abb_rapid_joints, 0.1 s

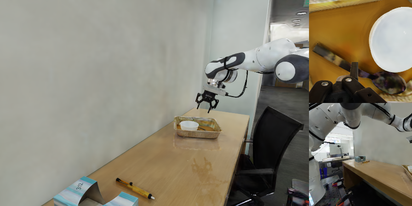R joints -19 44 -18 -69 29 120 26, 707 -376 178, 28 9 -96, 91 30 29, 70. Camera 314 767 499, 55 -80 -23, -82 -57 1
MoveAbsJ [-19.3,44.0,-18.3,-69.0,28.7,120.3,26.4], vmax, fine, tool0;
g_MoveTo 69.9;

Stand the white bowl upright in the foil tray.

MoveAbsJ [-18.5,42.9,-19.0,-71.4,28.0,121.1,27.1], vmax, fine, tool0;
g_MoveTo 70.1;
